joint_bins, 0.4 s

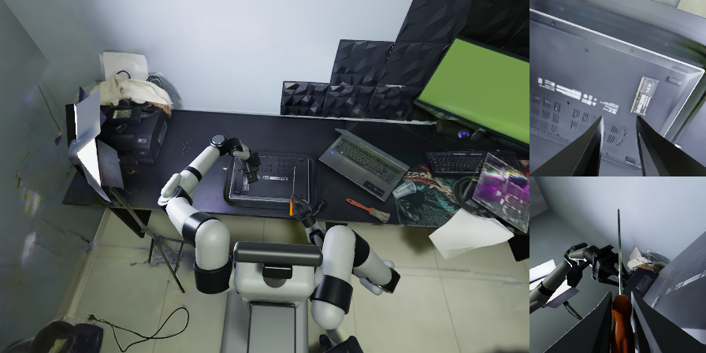R joints 1 51 -53 -100 97 -34 -60, 392 -81 106, 67 59 46, 64 -15 -75, 19. L joints -47 34 -42 -80 -29 -47 -80, 483 106 135, -7 -18 -98, -31 94 -15, 31. Camera -170 23 1191, 52 2 -85, 6 -100 1

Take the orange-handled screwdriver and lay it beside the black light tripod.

128 128 128 128 128 128 128 0 134 137 126 114 155 162 135 88
